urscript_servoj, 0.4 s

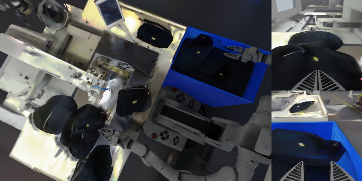R joints -151 -8 65 -113 39 -8 51, 201 -599 33, 89 0 -46, 0 -100 0, 47. L joints 56 37 16 -91 -51 39 22, 812 342 102, 92 6 -38, 6 -100 1, 0. Camera 617 174 1462, 7 -14 -99, -91 -42 0
servoj([-2.6359, -0.1459, 1.1294, -1.9742, 0.6872, -0.1405, 0.8877]) # right
rq_move(156) # right
servoj([0.9838, 0.6523, 0.2841, -1.5826, -0.8975, 0.6782, 0.3817]) # left
rq_move(255) # left

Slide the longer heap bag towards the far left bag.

rq_move(153) # right
servoj([0.9598, 0.6458, 0.2924, -1.5464, -0.8884, 0.6716, 0.3729]) # left
